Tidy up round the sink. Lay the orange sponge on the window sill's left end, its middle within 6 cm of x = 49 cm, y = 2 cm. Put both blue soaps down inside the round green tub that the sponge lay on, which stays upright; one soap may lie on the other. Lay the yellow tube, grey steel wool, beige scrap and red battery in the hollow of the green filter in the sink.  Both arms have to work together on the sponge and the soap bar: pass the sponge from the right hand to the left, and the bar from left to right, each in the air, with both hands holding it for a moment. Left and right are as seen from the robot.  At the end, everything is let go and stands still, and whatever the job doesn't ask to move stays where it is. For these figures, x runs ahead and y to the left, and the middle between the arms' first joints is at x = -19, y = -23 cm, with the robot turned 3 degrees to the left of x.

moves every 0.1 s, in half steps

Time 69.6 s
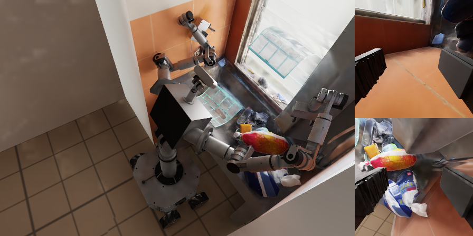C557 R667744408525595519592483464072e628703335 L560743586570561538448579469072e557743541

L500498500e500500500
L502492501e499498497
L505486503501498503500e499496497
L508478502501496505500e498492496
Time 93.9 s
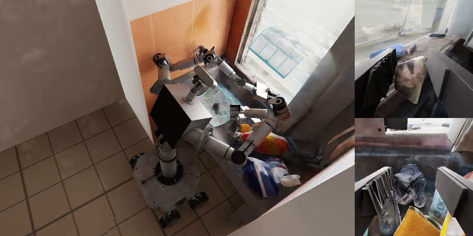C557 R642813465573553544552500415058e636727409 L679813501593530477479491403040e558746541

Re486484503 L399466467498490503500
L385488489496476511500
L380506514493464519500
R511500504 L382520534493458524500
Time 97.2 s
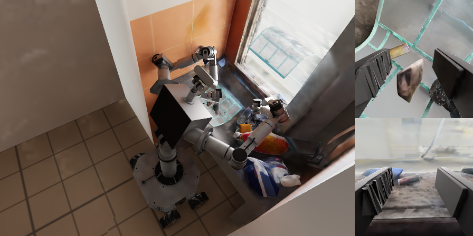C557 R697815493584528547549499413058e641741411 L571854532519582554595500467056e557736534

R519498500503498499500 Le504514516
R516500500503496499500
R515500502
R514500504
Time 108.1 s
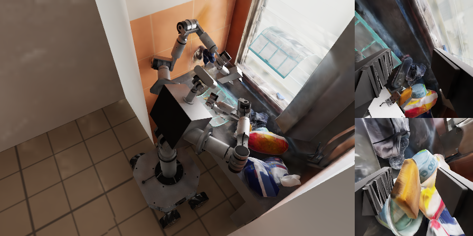C557 R625836463588540475522417448058e604776438 L606785515558577527581442491052e525695545

R501496491
R500500488e517516491
R498500487e517520491
R498504485
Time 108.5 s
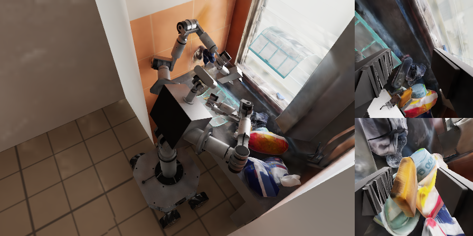C557 R625835460588539475522417449058e606778437 L606785515558577527581442491052e525695545

R499502486
R501500487
R501500487
R500502493500500500495
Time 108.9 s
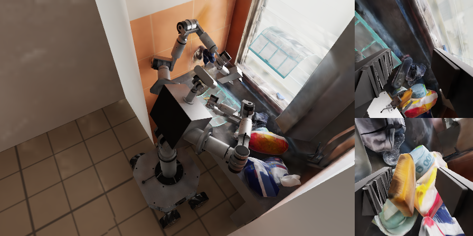C557 R625835458589539475522417448056e608778436 L606785515558577527581442491052e525695545

R499502497500500500495
R500500500500500500493
R500500500500500500493
R500500500500500500493
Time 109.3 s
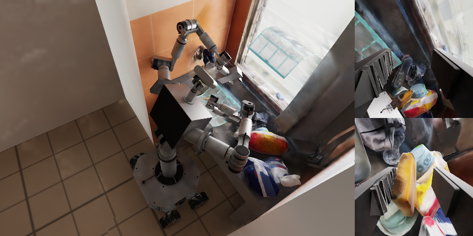C557 R625835457589539475522417448047e608778436 L606785515558577527581442491052e525695545

R500500500499500502493
R500500500500500500493
R500500500500500500493
R500500500500500500493
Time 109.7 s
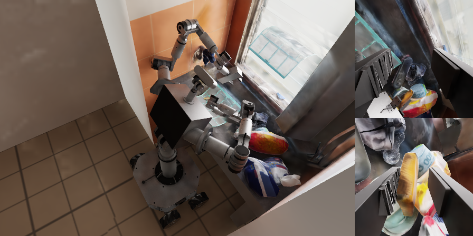C557 R625835457588540475522417449036e609778436 L606785515558577527581442491052e525695545

R500500500500500500493
R500500500500500500493
R500500500500500500493
R500500500500500500493
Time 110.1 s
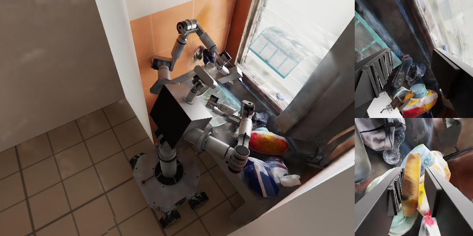C557 R625835457588540475522417449026e609778436 L606785515558577527581442491052e525695545

R500500500500500500493
R500500500500500500493
R500500500500500500493
R500500500500500500493
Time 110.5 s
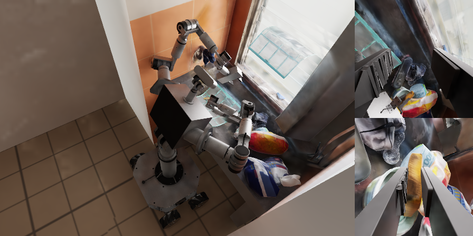C557 R625835457588540475522417449016e609778436 L606785515558577527581442491052e525695545

R500500500500500500493
R500500500500500500495
R500500500500500500495
R500500500500500500495
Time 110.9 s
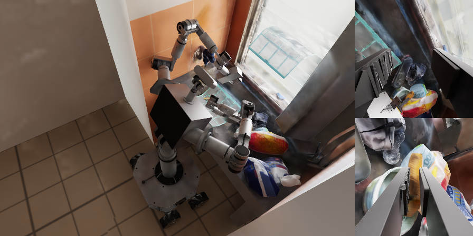C557 R625835457588540475522417449012e609778436 L606785515558577527581442491052e525695545

R500500500500500500495
R500500500500500500507
hold
hold
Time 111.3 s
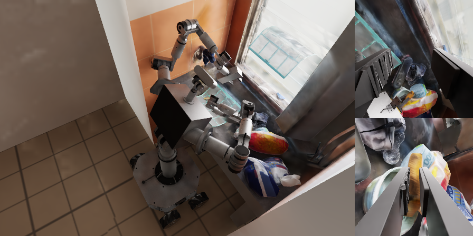C557 R625835457588540475522417449012e609778436 L606785515558577527581442491052e525695545

hold
R500492512
R500486523
R501476538
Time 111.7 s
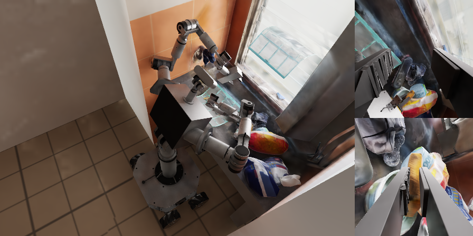C557 R625834460588539474522417449012e607777437 L606785515558577527581442491052e525695545

R501468549
R501460557503496499500
R500454558504492498500
R502442559511474493500
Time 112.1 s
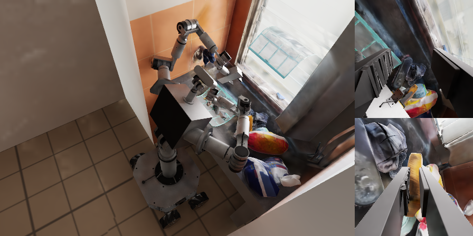C557 R625825472590539481525418448012e603770439 L606785515558577527581442491052e525695545

R504432559519458488500e535462493
R509436555522448490500e557460483
R508446552523442493500
R509460543521440496500 Le492494493
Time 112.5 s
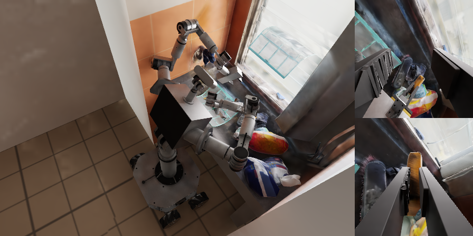C557 R626813484591533524541425449011e614761435 L606785515558577527581442491052e525695545

R507474535520438498500 Le492494493
R509484528518438501500 L503504495
R508490526517438503500 L508512486
R509490524518440501500 L518528474499502497500
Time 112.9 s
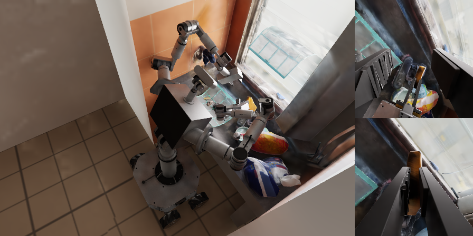C557 R626810492568528567564432463011e631751423 L607787513558576528581442490052e526696542

R508490521518440501500 L527540463
R508492521517440503500e570444411 L538550460
R511492521517440503500e561448406 L546554458
R512488519516446500500 L546550467
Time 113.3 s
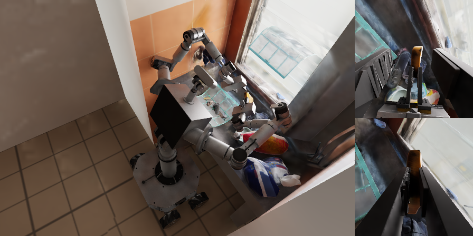C557 R626809497529518594577438488011e645742406 L615796505559576527580441490052e534702533

R513492513513454501500 L543546475
R511496509509470501500 L533532485
R511498504505482499500 L520520491
R502500504503490499500 L509508496
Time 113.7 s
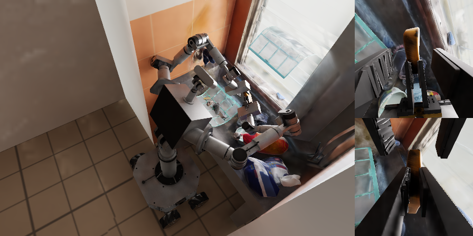C557 R627807499508512599579439501011e651741395 L621802502559576527580441490052e540707529

L503504499e506506506
Le505504508
hold
hold
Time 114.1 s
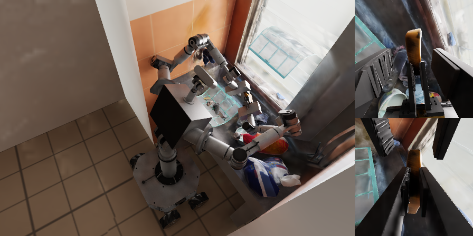C557 R627807499508512599579438501011e652741394 L622802502559576527580441490052e541709530

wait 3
L504502505497496498500
L508506507495492497500
L513514513492490498500
L518520516489488496500e518522520
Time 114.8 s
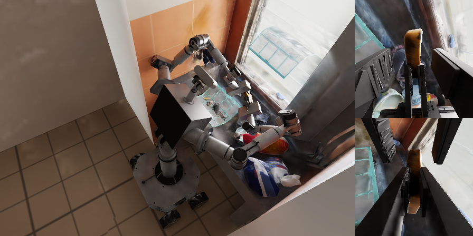C557 R627807499508512599579438501011e652741394 L624804504559576527579439497052e542710531

L518524516493492496500e522526518
L519526511497496501500
L515522509
L512518507
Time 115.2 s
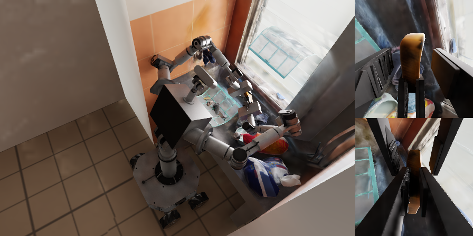C557 R627807499508512599579438501011e652741394 L627809506559576527579439502052e545714533

L507510504
L502504501
L500500500501500498495
L500500500500500500495
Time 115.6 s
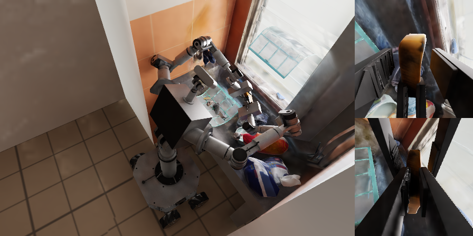C557 R627807499508512599579438501011e652741394 L628809506559576527579438502049e546715533

L500502500500500500494e503504507
L500502500500500500494
L500500500500500500494
L501500498500500500494
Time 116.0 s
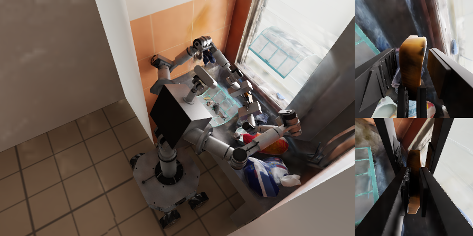C557 R627808499508512599579438501011e652741394 L628810507559576528579438501041e546715533

L500500500500500500494
L500500500500500500494
L500500500500500500494
L500500500500500500494
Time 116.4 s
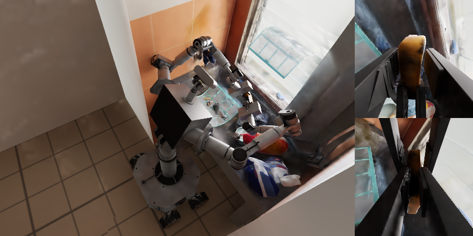C557 R627808499508512599579438501011e652741394 L628810507559576527579438502032e546715533

L500500500500500500494
L500500500500500500494
L500500500500500500494
L500500500500500500494
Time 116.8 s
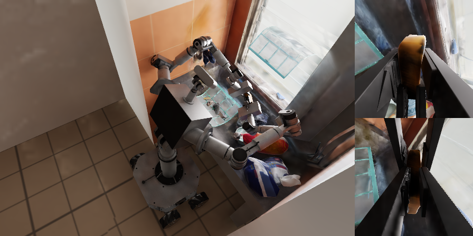C557 R627808499508512599579438501011e652741394 L628810507559576527579438502024e546715533

L500500500500500500494
L500500500500500500494
L500500500500500500494
L500500500500500500494
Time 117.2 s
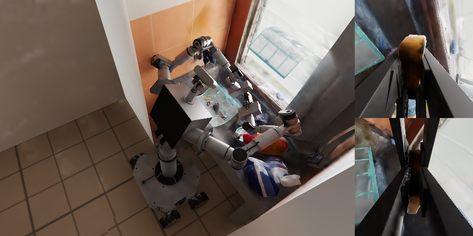C557 R627807499508512599579438501011e652741394 L628810507559576527579438502016e546715533

L500500500500500500494
L500500500500500500495
L500500500500500500495
L500500500500500500495
L500500500500500500507
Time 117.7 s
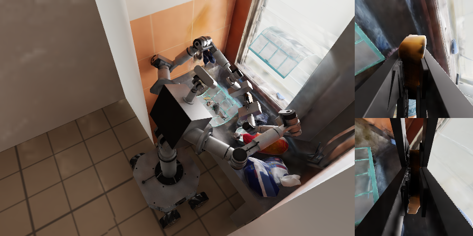C557 R627807499508512599579438501011e652741394 L628810507559576527579438501015e546715533

hold
hold
hold
R500500500500500500525
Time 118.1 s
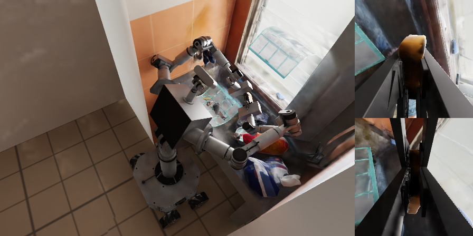C557 R627807499508512599579438501020e652741394 L628810507559576527579438501015e546715533

R500500500500500500525
R500500500500500500507
hold
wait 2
R498498487 L498498511
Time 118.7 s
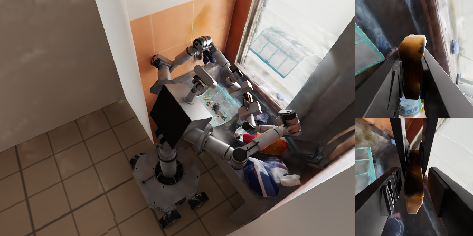C557 R627808499508512599579439501036e652741394 L628810507559576527579438501015e546715534

R498496476 L498496522
R504494458501506503500 L495494551500496493500
R510492445501510505500 L492492572501494487500
R530496466504522512505 L490490599505486473500
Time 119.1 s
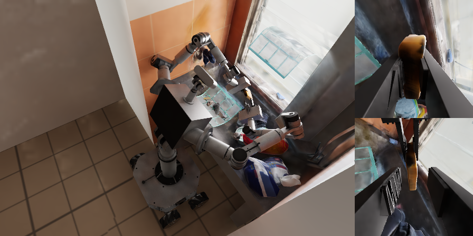C557 R629806491514511598581441495038e653742391 L627808519564571530573432505015e543712539

R547498491509532517505 L488490617507480462500
R562504514510542522508e490536543 L485490622508480460500
R575504527512550526507e481538559 L485490622509480459500
R575504534512552526508 L485492622509480459500
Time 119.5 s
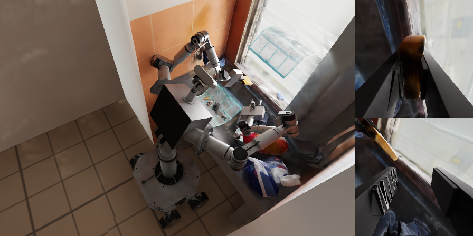C557 R644806493545508589582456463049e651749398 L624806545576547545546412512015e542710538

R576506532514554527506 L483496621506480459500
R576506532514554527508 L487502614506480464500
R576506532513552529506 L493508608506482466500
R579504531514552527508 L510524583504488477500
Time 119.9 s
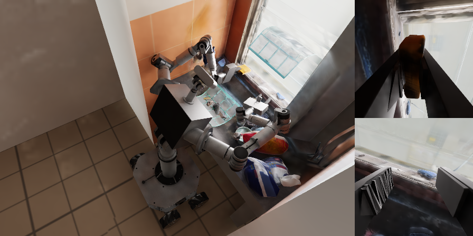C557 R662807500574512566567477429062e646757408 L623806568579523557520403512015e548721541

R579504531514554527506 L526542562503492488500
R578508533512550526507 L526542539501496494500
R578514533512544523505 L520542521
R574524528508528514500 L513532510
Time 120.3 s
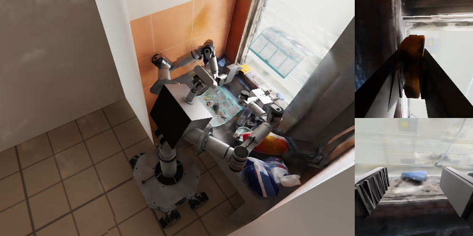C557 R679808507590521539541494409071e639764418 L628813575578519559515402512015e553731545

R566534526503514507500 L504524505
R548528517501506503500e485512514 L499512502
R529518510e490504508
R514508504
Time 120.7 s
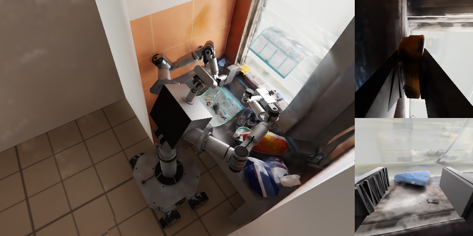C557 R688814510591523535537496407071e636767420 L628815576578519559514402512015e554733545

R503502499
hold
hold
R504506505499504502500 L500500500500500500540
